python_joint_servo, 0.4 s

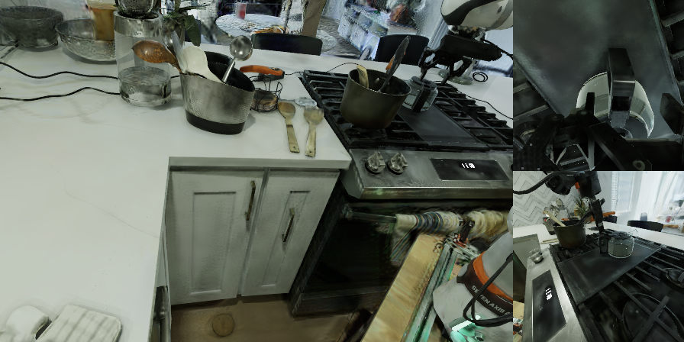R joints -30 6 -26 -109 0 128 12, 364 -534 158, 9 -22 -97, 93 38 0, 63. Camera 228 617 456, 44 -65 -63, -75 -64 14
arm.servo_j([-0.526, 0.109, -0.451, -1.902, 0.005, 2.236, 0.205])
arm.gripper.move(0.063)

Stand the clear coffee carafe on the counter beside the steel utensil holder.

arm.servo_j([-0.541, 0.221, -0.447, -1.929, 0.065, 2.381, 0.185])
arm.gripper.move(0.047)
